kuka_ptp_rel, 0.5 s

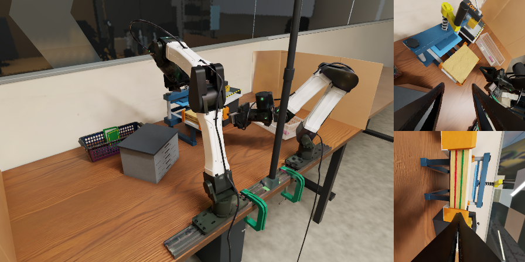R joints 37 68 15 42 19 -85, 315 -94 173, 94 27 -21, 21 4 98, 0. L joints -8 104 121 -78 38 22, 392 100 321, 27 -65 -71, -66 -66 36, 50. Camera -414 679 646, 69 -55 -47, -62 -78 -1

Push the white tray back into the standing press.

R: PTP_REL {A1 -4.56, A2 -2.00, A3 -0.68, A4 -1.65, A5 -3.95, A6 -0.80}
L: GRIP(50.4)
